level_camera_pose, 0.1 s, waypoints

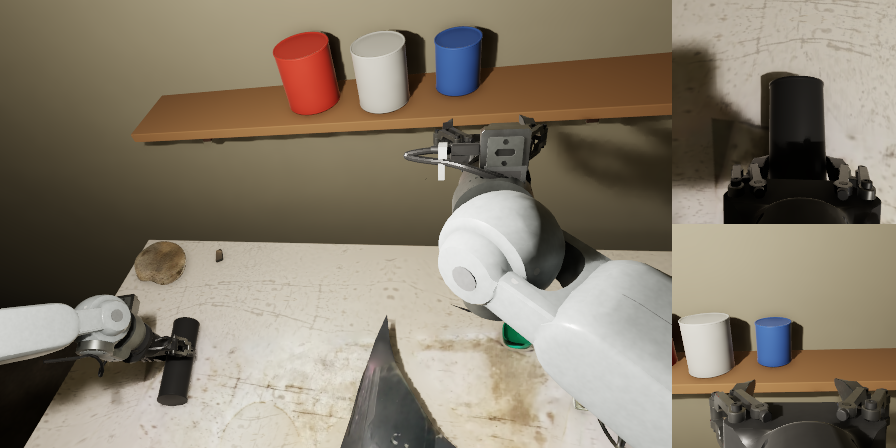R 137 380 515, 18 26 95, 98 0 -19, 89. L -548 865 455, -1 97 25, 100 0 6, 63. Camera 894, -15 72 68, 98 20 0
R534595379518526595598500481089 L363716364499597525600500506063

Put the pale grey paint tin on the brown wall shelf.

R534595379518526595598500482089 L363709364499597526600499506021
